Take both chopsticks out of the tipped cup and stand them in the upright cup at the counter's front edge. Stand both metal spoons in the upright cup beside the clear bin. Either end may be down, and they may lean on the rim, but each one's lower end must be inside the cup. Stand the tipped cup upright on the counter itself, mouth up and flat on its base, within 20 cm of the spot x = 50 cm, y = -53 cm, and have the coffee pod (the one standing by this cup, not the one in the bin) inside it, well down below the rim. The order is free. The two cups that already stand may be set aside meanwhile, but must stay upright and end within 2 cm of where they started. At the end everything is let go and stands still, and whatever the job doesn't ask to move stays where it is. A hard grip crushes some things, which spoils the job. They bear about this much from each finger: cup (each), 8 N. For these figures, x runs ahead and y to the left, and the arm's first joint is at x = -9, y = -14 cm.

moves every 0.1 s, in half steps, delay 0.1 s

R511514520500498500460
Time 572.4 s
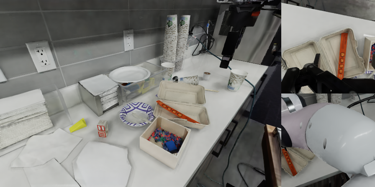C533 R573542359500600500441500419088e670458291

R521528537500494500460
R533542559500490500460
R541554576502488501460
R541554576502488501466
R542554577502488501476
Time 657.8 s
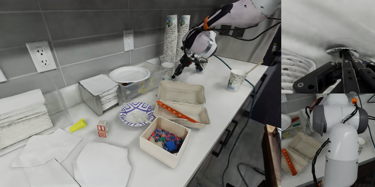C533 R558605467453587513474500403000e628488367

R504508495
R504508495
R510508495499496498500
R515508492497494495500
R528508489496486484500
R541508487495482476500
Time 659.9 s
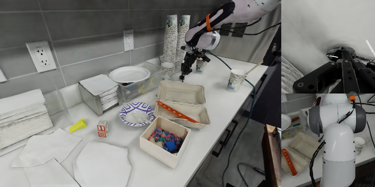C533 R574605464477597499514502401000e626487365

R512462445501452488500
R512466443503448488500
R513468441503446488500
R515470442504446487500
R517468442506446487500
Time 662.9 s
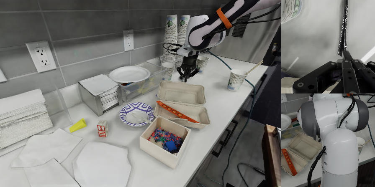C533 R570597435500600500599500488000e629471349

hold
R496504501
R496504501
R497504503
R497504503
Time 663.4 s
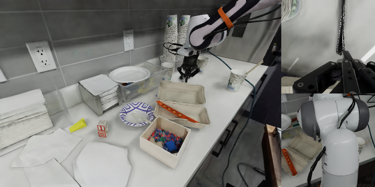C533 R571597434500600500599500487000e629471349

R497504503
R497504503
R497504503
R497504503
R497502503
R497502503
R496500505
R496500505
R499498504
hold
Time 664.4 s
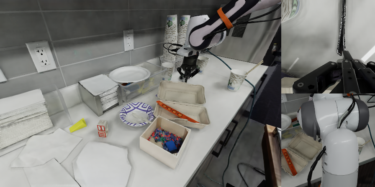C533 R571597434500600500599500487000e629471349

hold
hold
hold
R501512511498500499535
R501522519498502499535
R500524521498502499532
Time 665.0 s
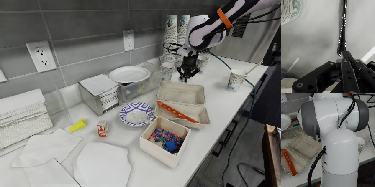C533 R570597435500600500599500486007e629472350

R500528521500502500523
R501528517500502500515
R500524515500502500505
R500522515
R498514514
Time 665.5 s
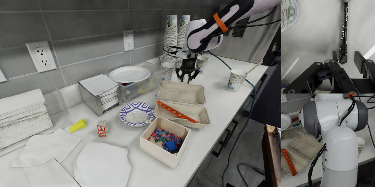C533 R571602437500600498599499486035e628475353

R499514512
R500516508
R500518506
R502516507
R502510507
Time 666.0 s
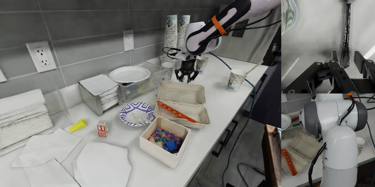C533 R570605438500600498599500486035e627476355

R502506507
R502502507
R502500507
R503500505
hold
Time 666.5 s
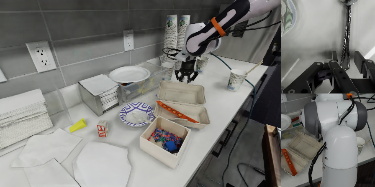C533 R570606439500600499599500485035e627477356

hold
hold
R499502498
hold
hold
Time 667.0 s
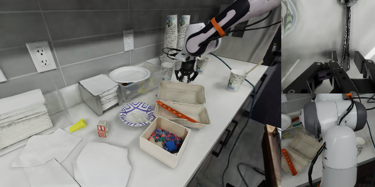C533 R570606439500600499599500485035e627477355

R502504499
R501506498
R501510498
R501514498
R501514498
R501516498
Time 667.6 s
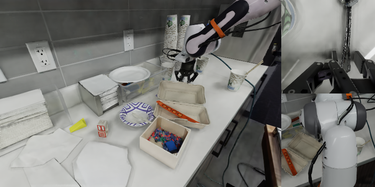C533 R570607439500600499599500485035e627477356

R501518498
R501522496
R501522496
R500500500
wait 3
R500500500500500500465
R500500500500500500465
R500500500500500500468
R502502499500500500478
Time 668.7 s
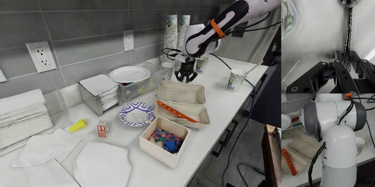C533 R570607439500600500599500485019e627477356

R502502499500500500485
R502502499500500500485
R502502499500500500485
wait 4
R502490499
R502480499
R500460500497506503490
R498442501494510507490
R491422504487518515490
R480408503481526522490
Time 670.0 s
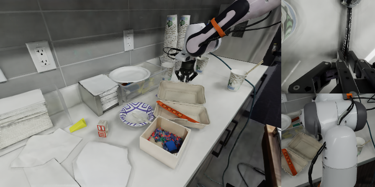C533 R571606440500600500599500484016e627477356

R472402504477532529490
R467402505474536532490
R465404507474538534490
R463406506474538534490
R461406505473538536490
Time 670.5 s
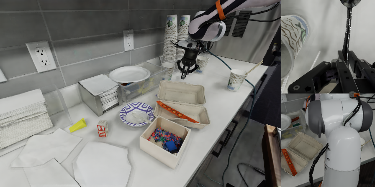C533 R568592443482598490591513460016e632475355

R459404505473538536490
R454402508473538536490
R452400509473538536490
R446398516473538536490
R441398518472538538490
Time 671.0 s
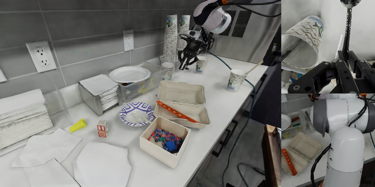C533 R564579447460591484573521435016e636474355

R435398525474538538490
R432398528474538538490
R430400532474538538490
R430400534474538538490
R429402538474538540490
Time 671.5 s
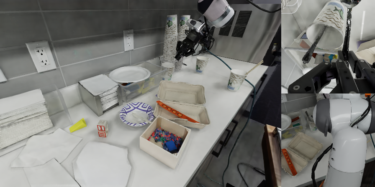C533 R555565453440579487548523415016e638474356

R428402540474536540490
R428406540476538541490
R428410540476538539490
R430420534478540540490
R430426526478540540490
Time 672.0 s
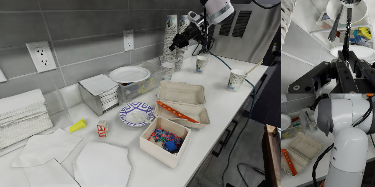C533 R545553459422563494520515403016e638475357

R439438518482534534490
R450450507483528529490
R460458501487522523490
R469462499490518520490
R478464498496512515490
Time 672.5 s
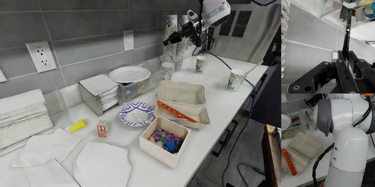C533 R536547462413549504499505400016e638475357

R480464498496512515490
R478462496496512515490
R476460495495514517490
R479462494496512513490
R485464494499508510490
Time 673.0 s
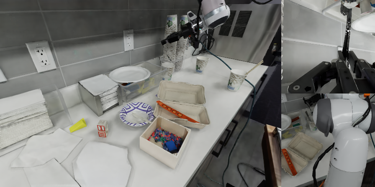C533 R533545463411544509490500400016e637474356

R490466493500504508490
R494466492502502507490
R494466492502502507490
R494466492502502507490
R496470491
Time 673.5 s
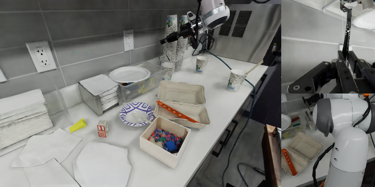C533 R532544463410542511488499401016e637474356

R498480491
R502490494
hold
R500504500
R499504502
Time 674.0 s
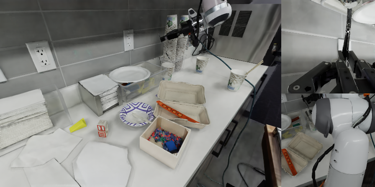C533 R532540462409540512487499401016e638472354

R498504501
R497502503
R497500503
R497500503
R497500503
R497500503
R499500504
R499500504
R499500504
R499500504
R499500504
R499500504
R499500504
R499500504
R499514504
R501526502
R502546501
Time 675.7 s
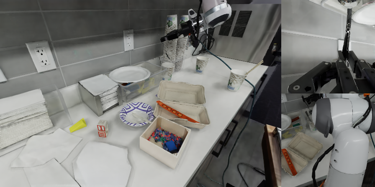C533 R532542462409540512487500401016e638473355

R504560501
R504572499
R506578495502498499490
R506580493
R506576493
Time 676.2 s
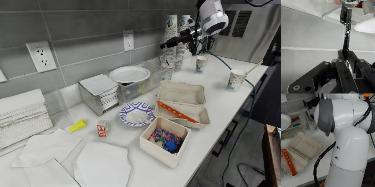C533 R533551463409540512487500401016e637476358

R506558493
R504548493
R504538493
R504532493
R504528493
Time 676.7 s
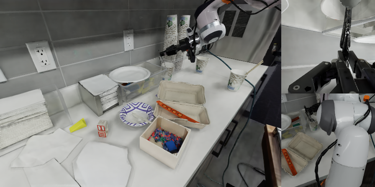C533 R533564463409540511488500401016e637480363

R504520493
R504518493
R504518493
R504520493
R504522493
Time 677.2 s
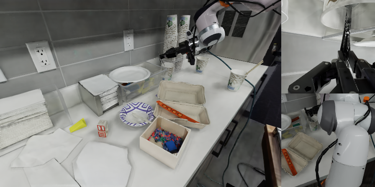C533 R533567463409540511488500401016e637482364

R504520493
R504514493
R504508495
R504502495
R504500495
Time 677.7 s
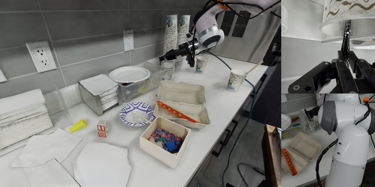C533 R533570462409540511488500401016e637483365

R504500495
R504500495
R504502495
R504502495
R504500495
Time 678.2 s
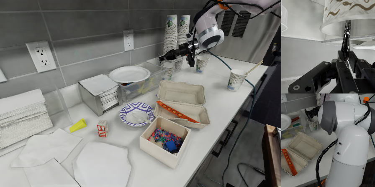C533 R533570462409540511488501401016e637483365

R504498495
R503498497
R503496497
R502496499
R501496498
hold
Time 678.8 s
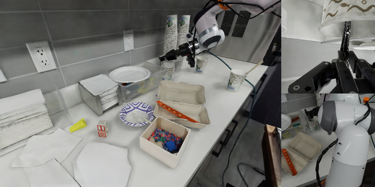C533 R534570462409541511488501401016e637482365

hold
hold
hold
R498502499498500501530
R500500500498500501530
